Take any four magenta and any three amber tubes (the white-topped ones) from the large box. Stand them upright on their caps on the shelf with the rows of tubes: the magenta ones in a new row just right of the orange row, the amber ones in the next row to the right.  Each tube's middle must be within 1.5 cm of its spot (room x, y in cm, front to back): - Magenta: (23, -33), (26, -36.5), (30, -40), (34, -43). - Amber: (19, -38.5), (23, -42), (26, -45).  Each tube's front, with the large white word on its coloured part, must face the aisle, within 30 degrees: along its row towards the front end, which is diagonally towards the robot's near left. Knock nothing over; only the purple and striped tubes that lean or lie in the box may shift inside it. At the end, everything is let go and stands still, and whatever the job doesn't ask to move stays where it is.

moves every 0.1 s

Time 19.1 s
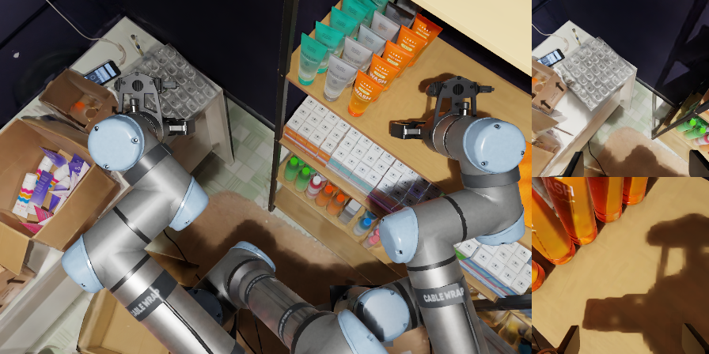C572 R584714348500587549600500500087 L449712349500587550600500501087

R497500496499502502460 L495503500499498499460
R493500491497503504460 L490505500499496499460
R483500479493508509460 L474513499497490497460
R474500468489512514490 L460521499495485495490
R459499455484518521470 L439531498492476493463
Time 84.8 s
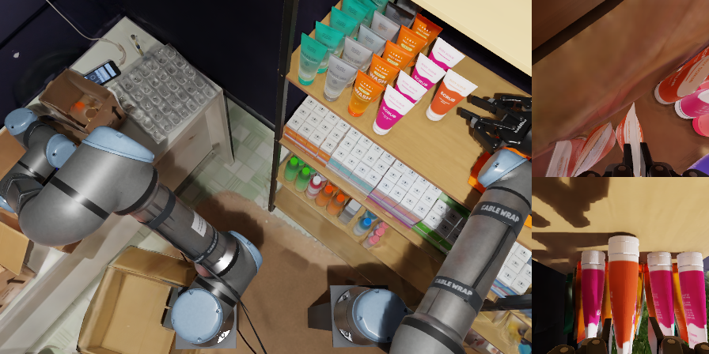C572 R603698351432537564432502427035 L360830346511595470408498460010

R464493442496491496513 L496477500500500500490
R445494436495489495513 L494466500
R434496431494487494506 L493455500
R427497428494486493500 L492447499
R420498433494484494500 L494437499
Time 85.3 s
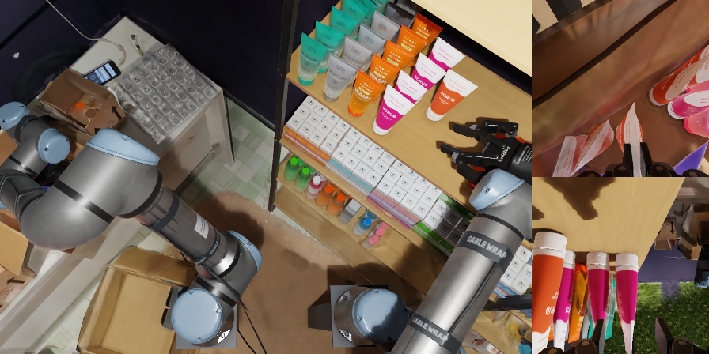C572 R588696332428543554441502419048 L358821346511595470408498460010

R415498438494483494500 L495429499
R408498459496480496500 L497423499
R404498478497477498500 L498418500500502500490
R401498498499476500500 L498409500500509500490
R400498512500475502500 L498401500500516500490
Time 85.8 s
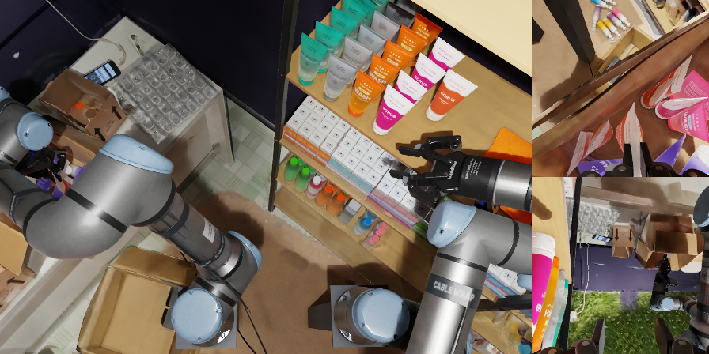C572 R560695322420548536460500409048 L357798346511595469408498462010

R398500520501476504500 L499392500500525500490
R397502524501477506500 L499385500500532500490
R397506525501480507500 L504381500500538499490
R396510524501483509500 L508379500500542499490
R397516524501487509500 L529388502500547499490
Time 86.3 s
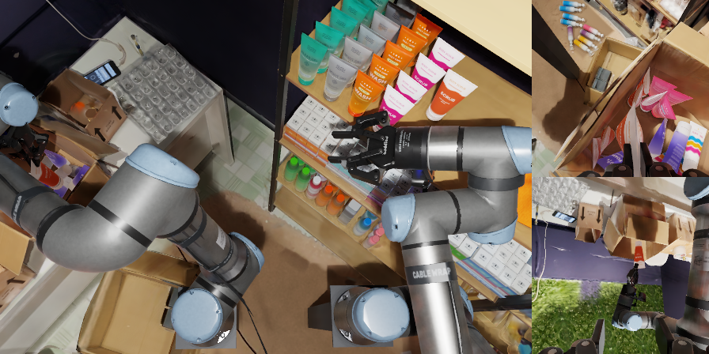C572 R530696330411543517481500402048 L358765346501594467400499494010

R397520524501490510500 L548397503500552499490
R400527526501495508500 L572416505500554499490
R402531528501498507500 L589433507500555499490
R405536531501503505500 L602448507500554499490
R408540534500506504500 L609457508500554499490
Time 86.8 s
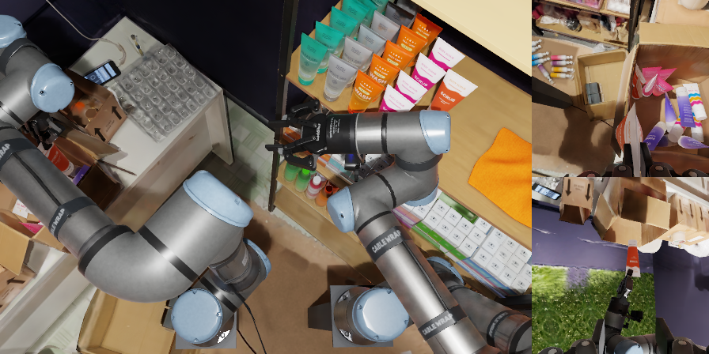C572 R503703338408536513486501401048 L375742348487595471409500542010

R413541535500508503500 L612462508500553500490
R417542535500509502500 L614464508500553500490
R428537531500508501500 L615465508500553500490
R438533527500507501500 L615466508500553499490
R453526521500506500500 L615466509500553499490
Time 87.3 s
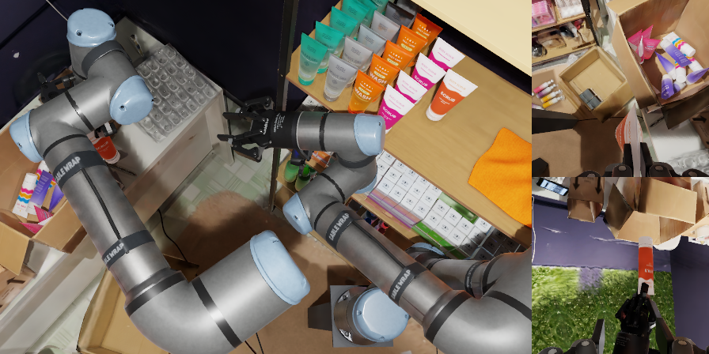C572 R477716349408534521478500402048 L412730351473595483450501586010

R464519516500504500500 L615466508499553499490
R477512510 L614467508499552499490
R486507506 L612467508500551499490
R492504503 L601471506500546499490
R496502502 L590473506500541499490
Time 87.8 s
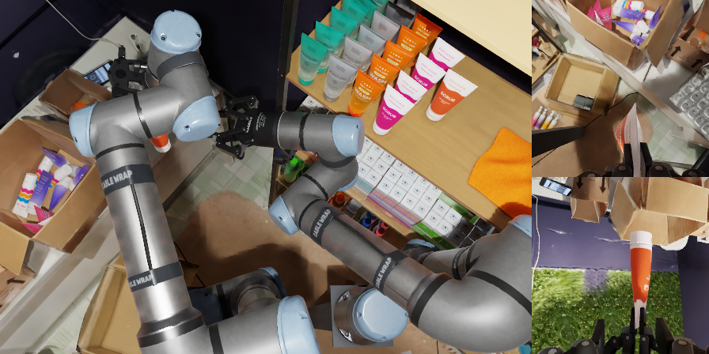C572 R471720352409534524475500403048 L445721354469595498500502600010

R498501501 L570478504500532500490
L553483503500524500490
L534489501500516500490
L520492500500509500490
L511495500500505500490
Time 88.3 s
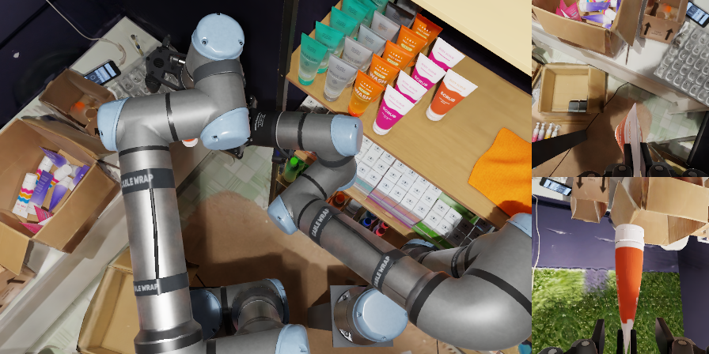C572 R470720352409534524475500403048 L460716355470595505523502597010

L505496500
L503497500
L502498500
hold
hold
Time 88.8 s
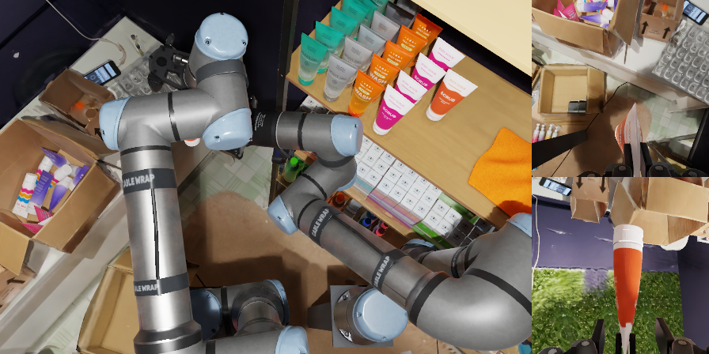C572 R470720352409534523475500403048 L462716355470595506526502597010

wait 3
R497502502499499501500
R493504503
R484508506497497501500
R476512509496496502500
R470514510496497502500
R466515510497498501500
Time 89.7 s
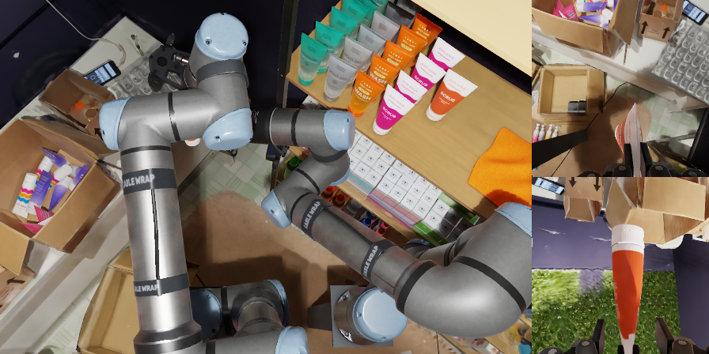C572 R466722354408534520478497403048 L462715355470595506526502597010

R469513508
R472511506
R480508504499500500460
R486505503500500500460
R491503502500500500460
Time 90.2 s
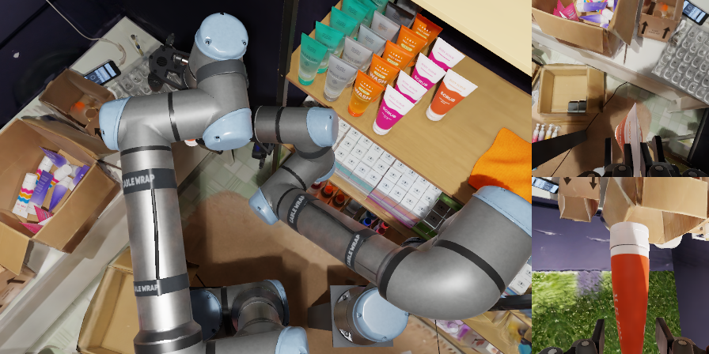C572 R458725356408534519478496402043 L462715355470595506525502597010

R494502501
R496501500500500500462
R498501500500500500475
R498501500500500500476 L500500500500500500514
R499501500500500500476 L500500500500500500513
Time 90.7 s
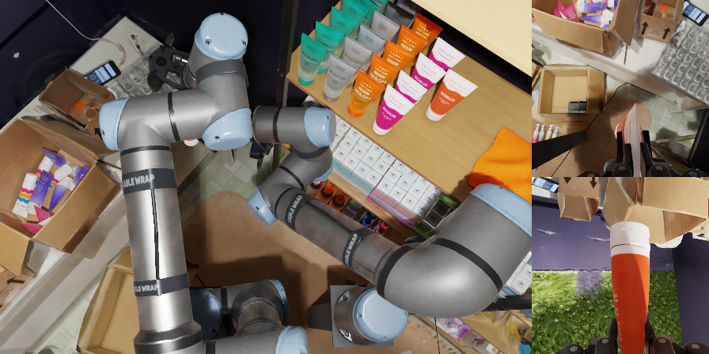C572 R457725356408534519478496402024 L461715355469595506525502597010

R505501498 L495499501500500500540
R511501497 L490498502500500500540
R527499492 L474495506500500499540
R543495487500499500490 L460492509500499499540
R561482478501497500490 L440502508498489496533
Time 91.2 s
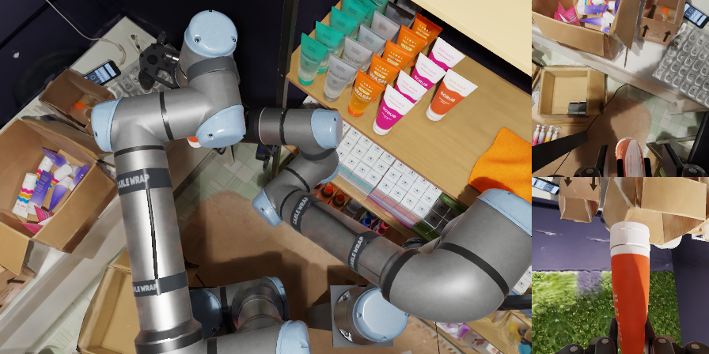C572 R461725355408534519478496402024 L458715355470595506525502597049

R574469470501495500490 L424513506497479493520
R584457463502494499490 L412528502494467490513
R591448458502493499490 L404540498492458487507
R595444456502493499490 L400547495491452486500
R598443456502493499490 L399552493491448485500
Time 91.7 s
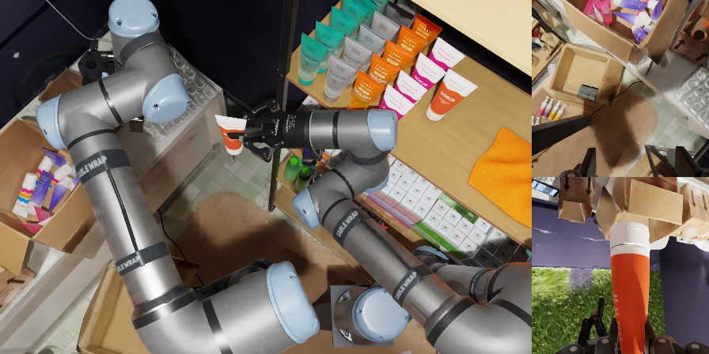C572 R487712344407534514484498401024 L430723357481598491492507599069

R603447459502496500490 L398554492490447484500
R606450462 L398555491490446484500
R611458468502503500490 L397556491490446483500
R614465472501507501490 L397556492490446483500
R617473476501513501490 L397556492490446483500
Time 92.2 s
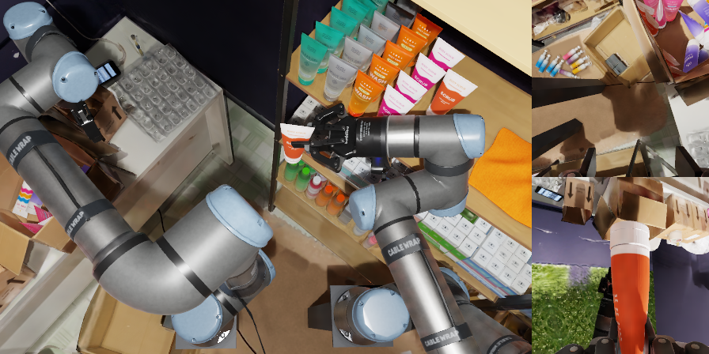C572 R519699335407535514485500401024 L400740355507597477443522579069

R619480479501517501490 L397556492490446484500
R620487481501523501490 L398557493490446484500
R620493484501527501490 L399558493490446484500
R615497495501530500490 L407565493491450485500
R609500506501531500490 L414572494491453486500
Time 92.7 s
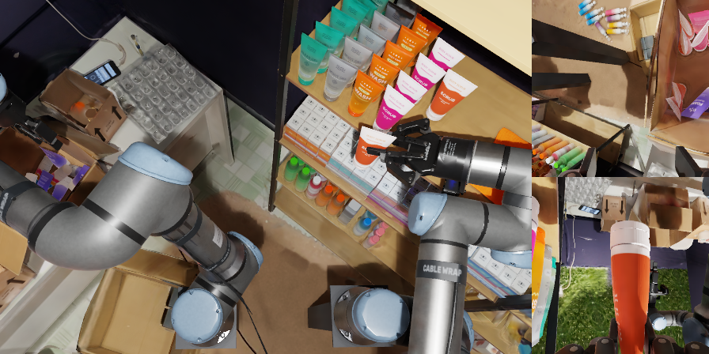C572 R555696331413535536462500407024 L370757353535591479415540535069

R597502521502529499490 L431582494493461488500
R587503535502527498490 L445590495494467490500
R574504543502524498490 L465596495496477493500
R565504548502521498490 L480599496497484495500
R550503542502517498490 L494600496498491497500
